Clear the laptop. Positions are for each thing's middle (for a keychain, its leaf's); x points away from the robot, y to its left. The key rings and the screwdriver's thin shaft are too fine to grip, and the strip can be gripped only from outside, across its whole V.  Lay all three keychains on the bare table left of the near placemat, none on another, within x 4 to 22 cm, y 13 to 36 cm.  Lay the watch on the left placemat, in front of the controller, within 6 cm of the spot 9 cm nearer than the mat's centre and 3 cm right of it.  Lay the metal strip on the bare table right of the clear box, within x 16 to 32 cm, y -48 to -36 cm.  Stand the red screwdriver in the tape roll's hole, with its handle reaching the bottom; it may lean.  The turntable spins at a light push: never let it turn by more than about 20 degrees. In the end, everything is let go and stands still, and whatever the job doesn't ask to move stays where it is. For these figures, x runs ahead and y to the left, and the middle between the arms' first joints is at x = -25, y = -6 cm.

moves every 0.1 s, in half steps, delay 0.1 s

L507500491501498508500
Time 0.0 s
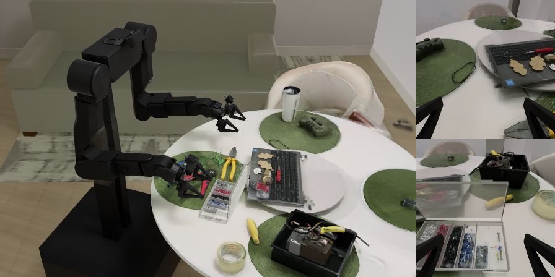C534 R503781586589534470468501405099e386780615 L542780691588535467465500406099e434780743

L512504481504496516500
L528492460504494522500
L532492441502494529500
L533494433503494531500
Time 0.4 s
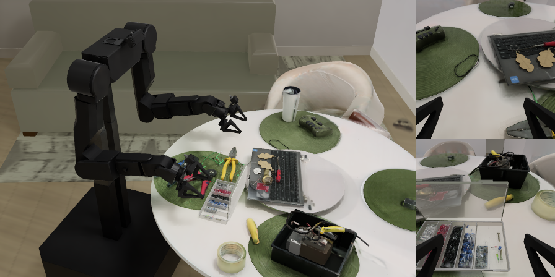C534 R503781586589534470468501405099e386780615 L545781689583549474470500405099e440780738

L532500437504494533500
L530504438504494535500
L530504438506494534500e586480445
L533502434504496533460e590472450
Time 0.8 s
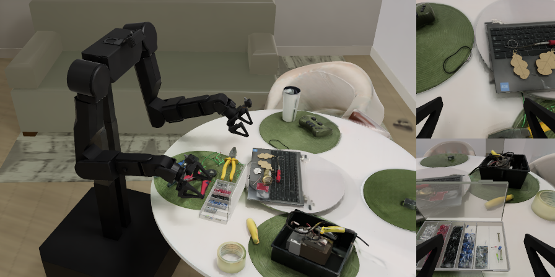C534 R503781586589534470468501405099e386780615 L551780680570569482477497403099e455779724

L534506436508498533460
L534510441509494535471
L528514430505496537491
L526520437507494536500e578452450
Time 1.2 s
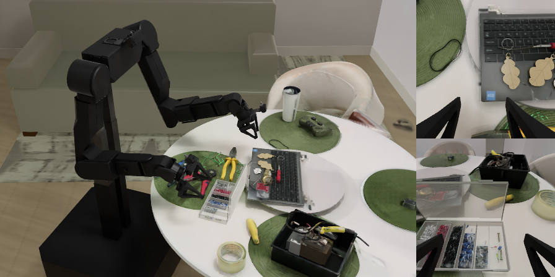C534 R503781586589534470468501405099e386780615 L558780671553584488483497402055e471772715

L524526449509494535500e575448462
L514522467508500523500
L508524476506498523500
L503530473506496528500
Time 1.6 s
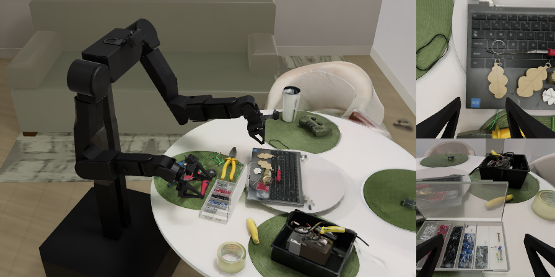C534 R503781586589534470468501405099e386780615 L562782664536593494488498401055e484764707

L507524468505498524500
L508514469502498518500e530468472
L503518480502496516500e513478465
L498524484502498516500
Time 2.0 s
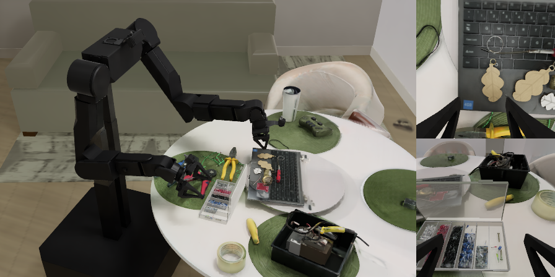C534 R503781586589534470468501405099e386780615 L564786661524597499491501400055e489759703

L494520479500498517500
L499516479501498515500
L499512475497498516500
L497510480500500511500e523478500
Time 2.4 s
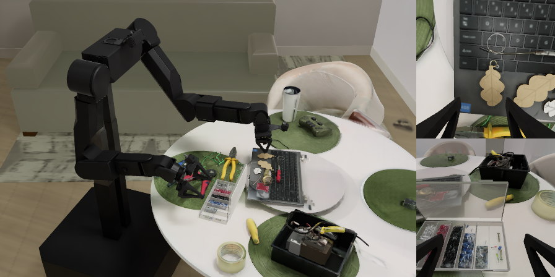C534 R503781586589534470468501405099e386780615 L565789660516599501493502400055e490756698

L495508487498500507500e515488505
L499506503506504500500
L503504509
L503504508
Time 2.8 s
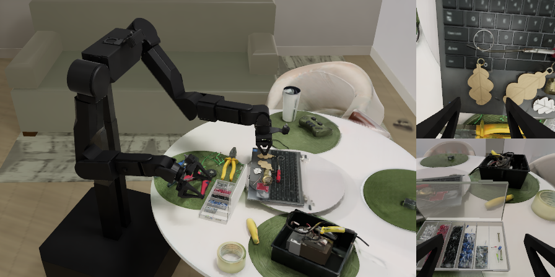C534 R503781586589534470468501405099e386780615 L564790656512599499493499400055e492753697

L500504504
L501502504
hold
hold
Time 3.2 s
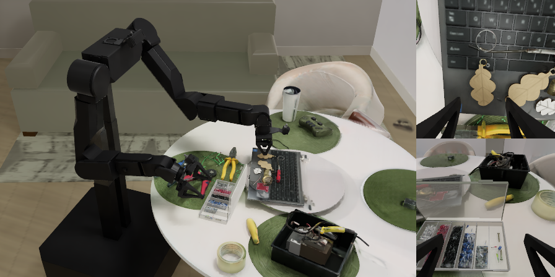C534 R503781586589534470468501405099e386780615 L564790657512599500493500400055e493753697

hold
hold
L504510505
L503522509
L501520508498498501500
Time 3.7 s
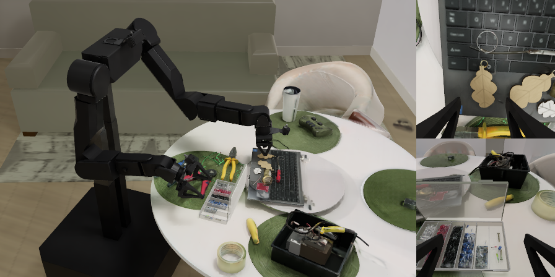C534 R503781586589534470468501405099e386780615 L565791657513599500493501400055e493753698

L498520505
L493522498
L491524499496500501500e501504515
L491524499e502504516
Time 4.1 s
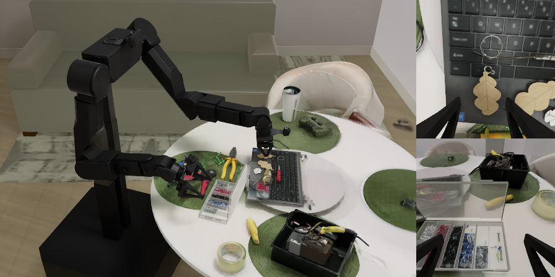C534 R503781586589534470468501405099e386780615 L566793657514599499493500400055e493753698

L498524511
L491528505
L491528499
L492524496
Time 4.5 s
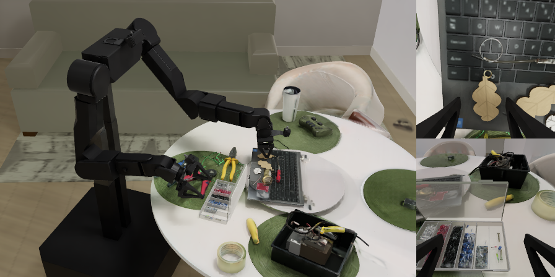C534 R503781586589534470468501405099e386780615 L567795658515599499493500400055e494753700

L492516496
L493510494e502500506
L493506494
hold
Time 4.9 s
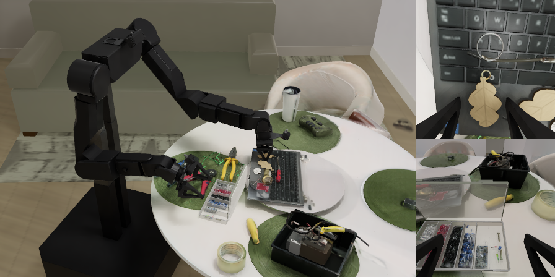C534 R503781586589534470468501405099e386780615 L566798657513599499493500400055e494753700

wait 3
L498504501
L500506500
L500506500
L496506501
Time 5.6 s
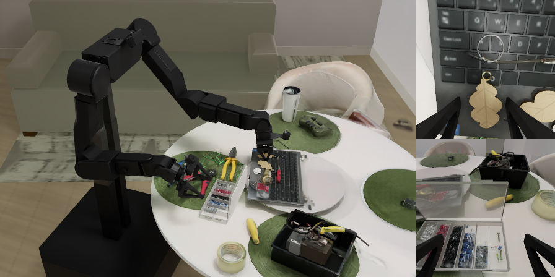C534 R503781586589534470468501405099e386780615 L566798658514599499493500400055e495753701

L496506501500500500460
L498506501500500500460
L498504501500500500460
L497504499500500500463
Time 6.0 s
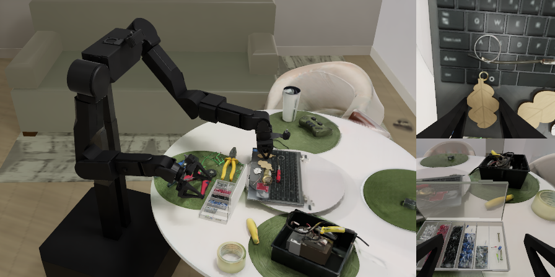C534 R503781586589534470468501405099e386780615 L566798658515599499493500400037e495753701

L497504499500500500463
L497504499500500500463
L507480502
L514454503499500496490
L517444530497506492490
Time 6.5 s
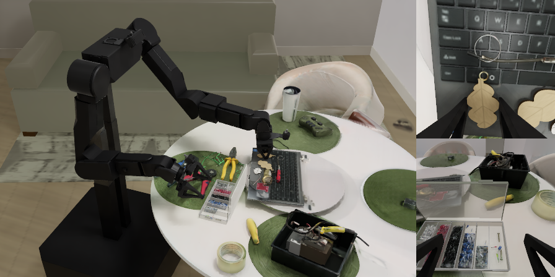C534 R503781586589534470468501405099e386780615 L566797658513599499493500400037e495753702

L517440553498510488490e507514566
L512456566498508490490e535490613
L495486574504510492490
L491492584513516489490
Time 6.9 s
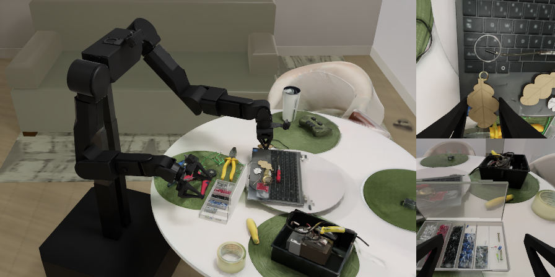C534 R503781586589534470468501405099e386780615 L567789666513599494488495401037e498752715

L480496567504516494490e511484605
L475500558504516494490
L472500557502516495490
L472500557499516498490
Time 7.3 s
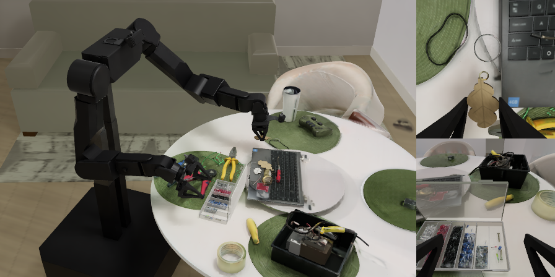C534 R503781586589534470468501405099e386780615 L563790681515599496480499402037e501749737

L472502563501514497490
L472500563501514497490e487480586
L470500558497514499490e491472584
L479496571504516494490
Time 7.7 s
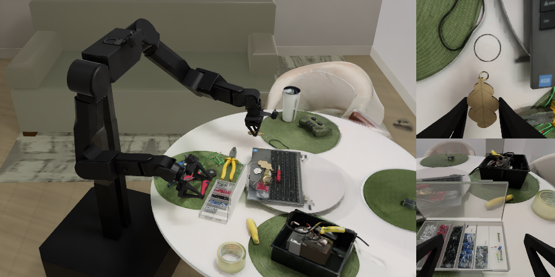C534 R503781586589534470468501405099e386780615 L558792694513599494471499404037e497748752

L473500565501514497490
L470506558500514500490
L473502559499514498490e482462573
L479496565499510496490e485450576
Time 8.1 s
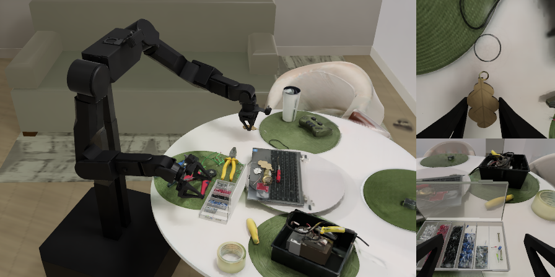C534 R503781586589534470468501405099e386780615 L553794707513599494462499408037e493744766

L478496574505514496490
L475512558502514499490
L468528552501516502490
L472526551500514500490e481468546
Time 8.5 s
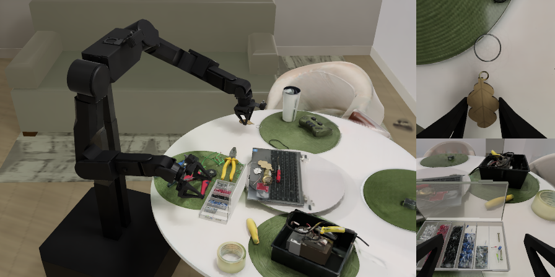C534 R503781586589534470468501405099e386780615 L549796721513599494453501412037e489736779

L489508538e492468531
L493514526504506500490
L496524500498508501490
L491534499499506503490
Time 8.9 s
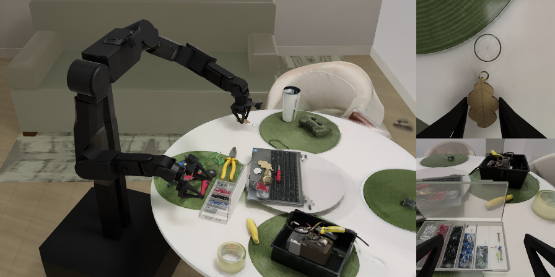C534 R503781586589534470468501405099e386780615 L547799729514599494449502414037e486732785

L489536506501504502490
L488532502
L489526500499504503490
L493522498
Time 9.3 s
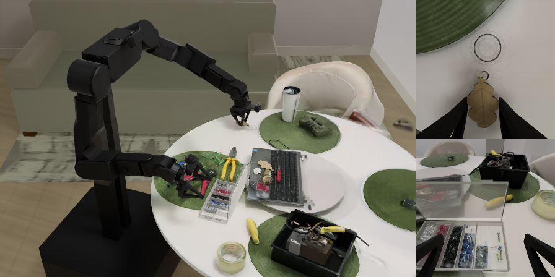C534 R503781586589534470468501405099e386780615 L546804730514599493447502415037e486732785

L492522501501504502490
L489524500
L490522497
L492518495
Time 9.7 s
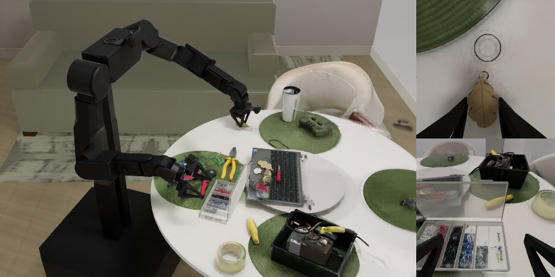C534 R503781586589534470468501405099e386780615 L546806732513599493446501416037e485732785

L492514490499502503519
L493512488499502503519
L493510488499502503517
L493510486
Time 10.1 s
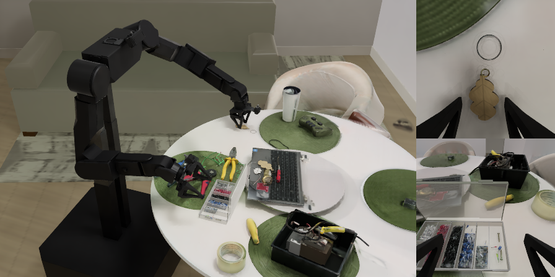C534 R503781586589534470468501405099e386780615 L546807732513599493446502416053e485733785

L494508485
L493508486
L494506489
L497502497
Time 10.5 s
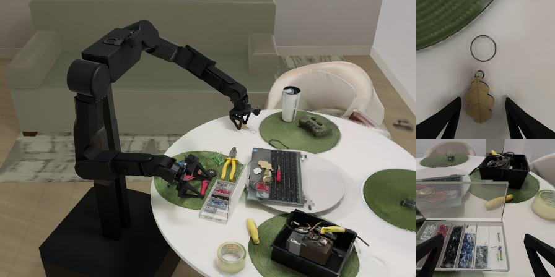C534 R503781586589534470468501405099e386780615 L545808731512599493445501416054e485733785

hold
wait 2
L506478493500502500500
L515456488500506500500
L534420470499510496500
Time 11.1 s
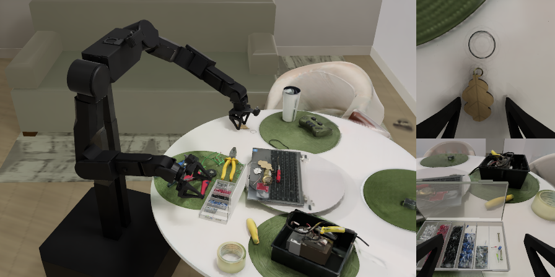C534 R503781586589534470468501405099e386780615 L544808731510599494445500417054e486733784

L552388455497512492500
L551400436495512491500
L538430430495512493500
L524456425497512497500
